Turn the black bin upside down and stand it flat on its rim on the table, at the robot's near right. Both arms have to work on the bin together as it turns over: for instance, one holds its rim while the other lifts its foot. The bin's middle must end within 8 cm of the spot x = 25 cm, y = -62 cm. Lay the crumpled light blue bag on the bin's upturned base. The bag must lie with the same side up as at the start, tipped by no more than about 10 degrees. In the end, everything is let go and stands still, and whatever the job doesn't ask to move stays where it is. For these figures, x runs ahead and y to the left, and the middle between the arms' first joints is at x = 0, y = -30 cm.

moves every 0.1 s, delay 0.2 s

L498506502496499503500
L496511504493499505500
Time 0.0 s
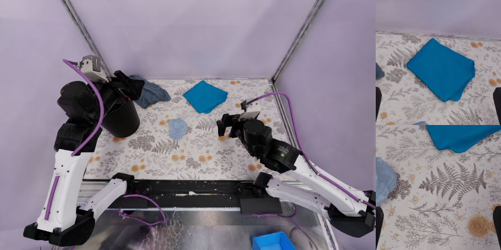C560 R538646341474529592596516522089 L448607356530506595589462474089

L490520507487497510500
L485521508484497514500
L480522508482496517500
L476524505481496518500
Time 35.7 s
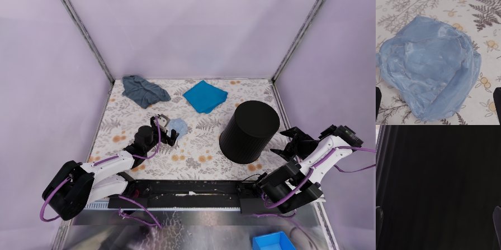C560 R594669323478590538441519421089 L474687353555530578581499442089

L499495503503498498500
L500496502
hold
L501502499
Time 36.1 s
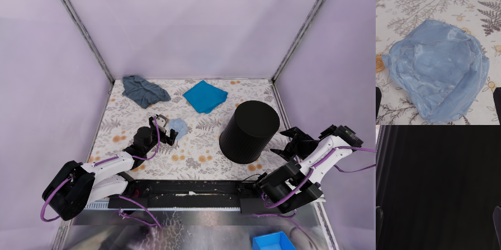C560 R594669323478590538441519421089 L473686354553527580583500445089

L501503498
L501503498
L501503499
L500503499
L500503499
L501503499
L501503499
L501502499
L500502499
hold
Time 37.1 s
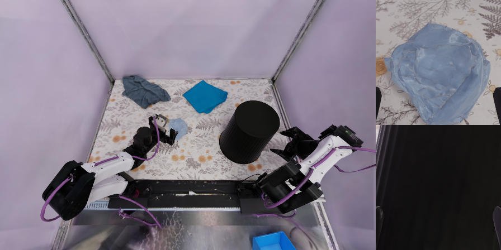C560 R594669323478590538441519421089 L473686355553526581584500445089

hold
L505504506
L511508513
L518514523500501500500
L524510532503501498500
L524491530507501495500
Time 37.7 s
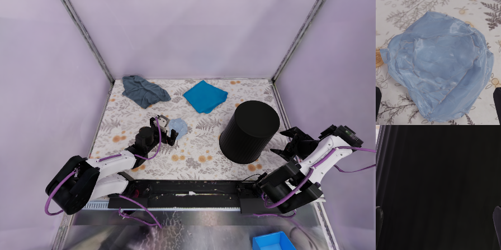C560 R594669323478590538441519421089 L473692355552532579584500445089

L526485533511501493500
L526487532512501492500
L525497530510502493500
L522502525509502494500
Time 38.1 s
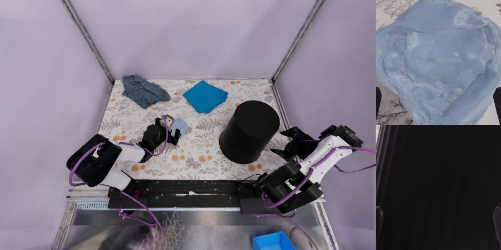C560 R594669323478590538441519421089 L476701360551536578584500445089

L520494521510501493500
L519488521511501493500
L518485519511501493500
L516484517510501494500
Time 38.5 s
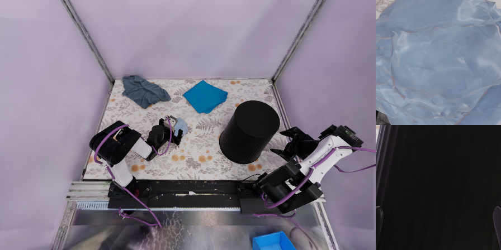C560 R594669323478590538441519421089 L479710364551537578584500445089

L515482514509501494494
L514480512508502495494
L514479511507502495488
L513481511507502496488
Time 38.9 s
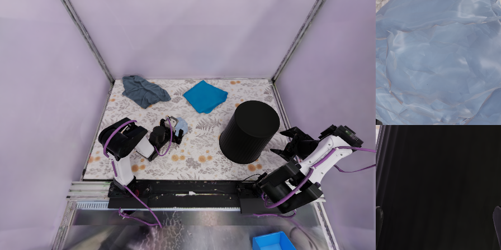C560 R594669323478590538441519421089 L480712366552534579584500445086

L512482511506501496488
L512482510506501496488
L511484508505501497488
L507491504503501498488
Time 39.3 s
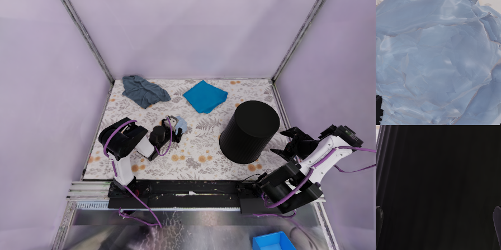C560 R594669323478590538441519421089 L481710367552531579584500445070

L502496502502500499488
L500498501501500500488
L499499501500500500488
L499501500500500500488
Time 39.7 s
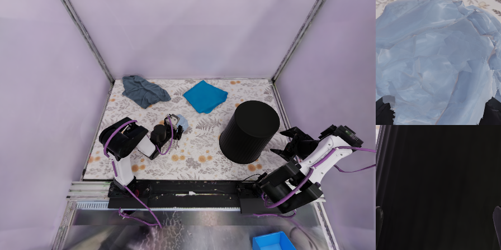C560 R594669323478590538441519421089 L483707368554527580583500444053

L499501500500500500488
L499501500500500500488
L499501500499500501494
L499502500499500501494
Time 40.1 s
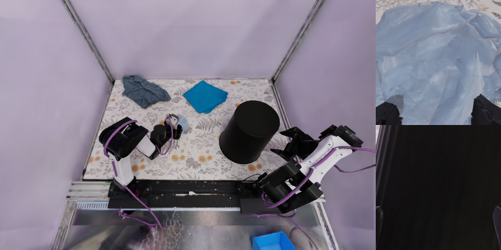C560 R594669323478590538441519421089 L483706369554526580583500444044

L500492499499500501494
L501481499499500501504
L505461498499501500500
L509444498500502500500
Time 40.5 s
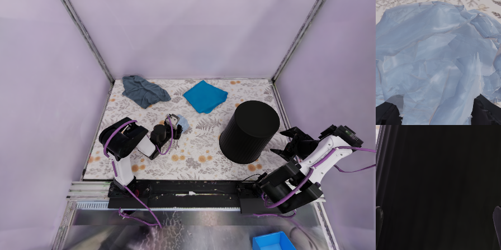C560 R594669323478590538441519421089 L483706368554527580583500444044

L514440494499504501500
L515448489496505503500
L509479488492504506500
L502505489490502507500
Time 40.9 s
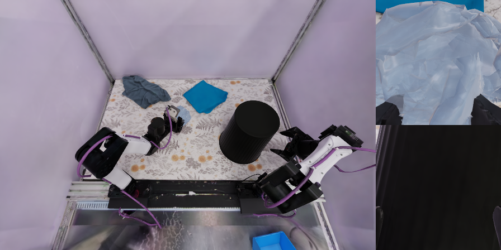C560 R594669323478590538441519421089 L487684370557518580582500442044

L497522491490501508500
L497523492492500506500
L498515494495500504500
L499511495496500503500
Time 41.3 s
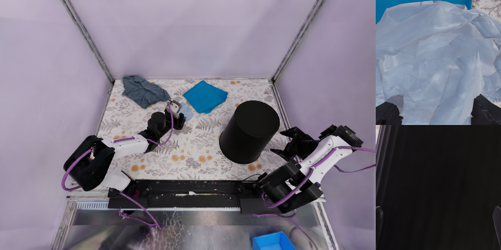C560 R594669323478590538441519421089 L489679369558522578580500441044

L499509496497501502500
L499506497
L500503498
hold
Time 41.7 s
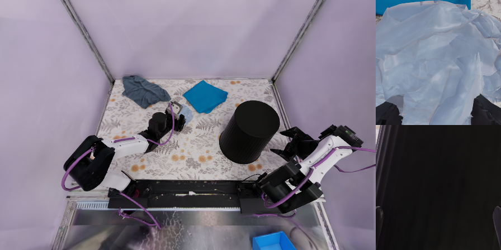C560 R594669323478590538441519421089 L489681368558526577580500440044

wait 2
L504488498
L509475496500502500500
L519454493500505500500
L527431493502507498500
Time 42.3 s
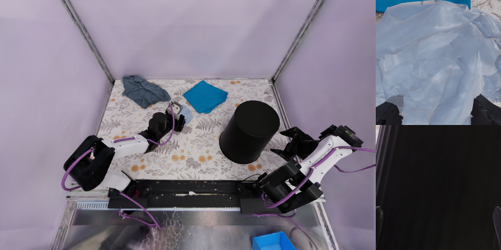C560 R594669323478590538441519421089 L489682367558528577580500440044

L534422491502508498500
L535429487500508500500
L537442484498509502500
L537450483497509503500
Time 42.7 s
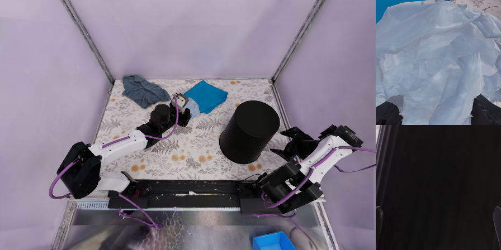C560 R594669323478590538441519421089 L498663365564524573575500434044

L541455482496510503500
L546460483496510504500
L551466482496511504500
L553469481496511504500
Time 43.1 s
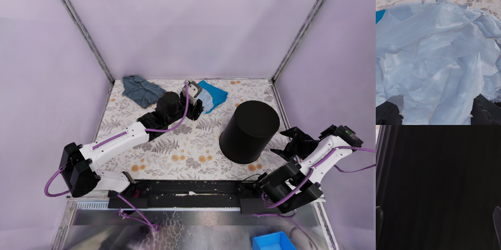C560 R594669323478590538441519421089 L512643360573522565566501425044

L549476483497509503500
L544481485497508503500
L539486487498507502500
L526491492498504502500
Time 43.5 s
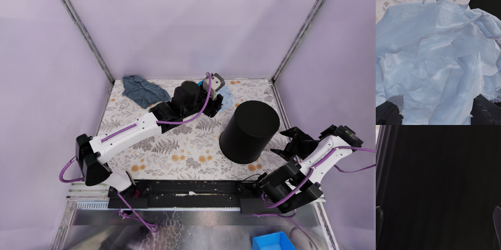C560 R594669323478590538441519421089 L530632354580525555556501417044

L528492492499504501500
L532492491499504500500
L542488490500506499500
L546493489500506499500
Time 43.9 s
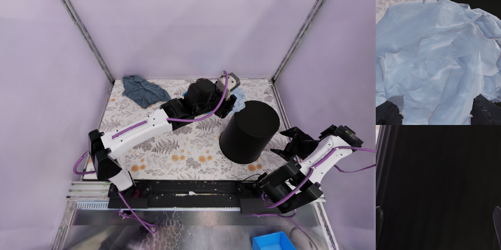C560 R594669323478590538441519421089 L541630351583527549551501414044

L545498489499506500500
L535500492499504500500
L532503493499503500500
L532504493500503499500
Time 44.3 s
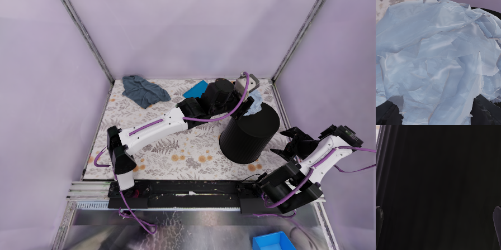C560 R594669323478590538441519421089 L555630348586527543545501411044

L533505494500503498500
L534507494500503498500
L522510497
L512509499
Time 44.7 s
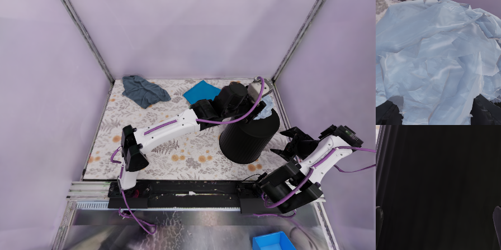C560 R594669323478590538441519421089 L565634345587529539541501409044

L504505501501500497500
L502505501501499496500
L501502501501499496500
L501495501501499495500
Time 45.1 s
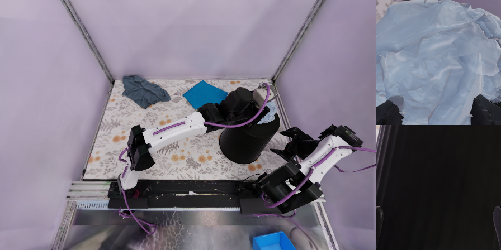C560 R594669323478590538441519421089 L569640344587531538540501408044

L500488500501500495540
L499488500501500496540
L499488500501500496536
L499488500501499496508
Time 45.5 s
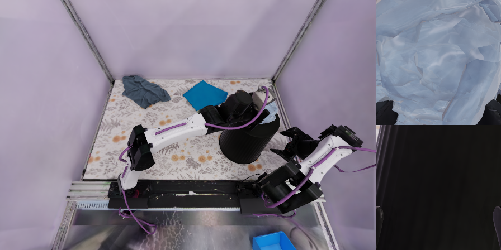C560 R594669323478590538441519421089 L569643344587531538540501408067

L499488500501499496500
L498489500501499497500
L498489500501500497500
L498490499
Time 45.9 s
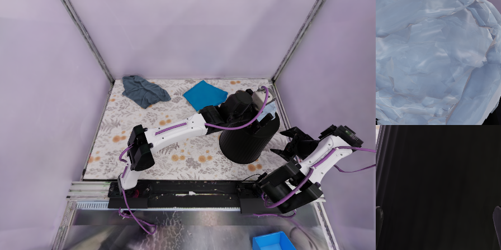C560 R594669323478590538441519421089 L570643345588530538540500408089

L494484497
L490480496
L480473492
L471469488
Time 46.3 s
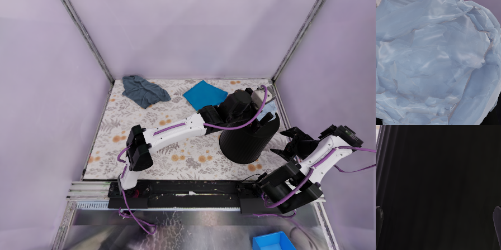C560 R594669323478590538441519421089 L569640344588527538540500408089

L462470484
L458474482498500504500
L460486483498500506500
L466499486497500507500
